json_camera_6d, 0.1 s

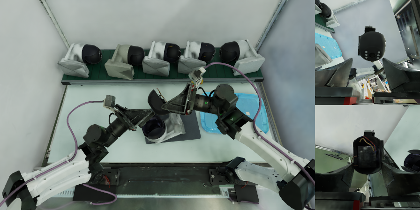R 32 5 698, -97 -21 13, 11 11 99, 73. L -32 26 717, 73 -68 1, -10 -12 -99, 86. Camera 951, -2 -51 -86
{"right": {"position": [0.032, 0.005, 0.698], "rotation": [0.217, -0.973, 0.081, 0.112, 0.107, 0.988], "gripper": 0.073}, "left": {"position": [-0.032, 0.026, 0.717], "rotation": [-0.678, -0.718, 0.158, -0.099, -0.124, -0.987], "gripper": 0.086}}

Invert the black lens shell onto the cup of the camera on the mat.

{"right": {"position": [0.032, 0.006, 0.701], "rotation": [0.213, -0.973, 0.088, 0.120, 0.116, 0.986], "gripper": 0.033}, "left": {"position": [-0.032, 0.024, 0.710], "rotation": [-0.677, -0.717, 0.165, -0.122, -0.113, -0.986], "gripper": 0.086}}
